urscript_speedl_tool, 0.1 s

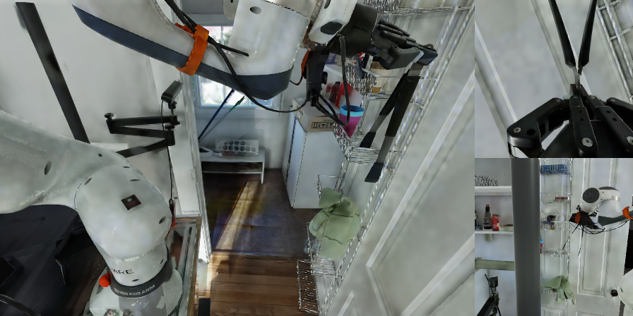R 319 41 391, 96 26 -11, 21 -37 91, 5. Camera 592, 0 53 85, 100 0 0

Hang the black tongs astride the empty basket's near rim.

speedl(in_tool([0.000, 0.000, 0.000, 0.00, 0.00, 0.00]), a=5)
rq_move(255)
